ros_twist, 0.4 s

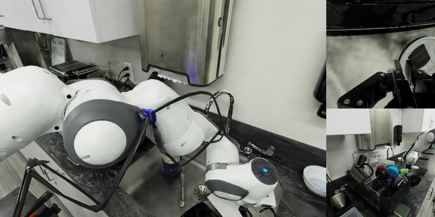R 561 -431 -104, 24 18 -95, 39 88 26, 9. Camera 71 -454 606, 73 46 -51, 52 -85 -3

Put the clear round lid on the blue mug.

twist: {linear: {x: 0.036, y: 0.166, z: 0.174}, angular: {x: 0.04, y: 0.07, z: -0.06}}
gripper: {position: 0.000}
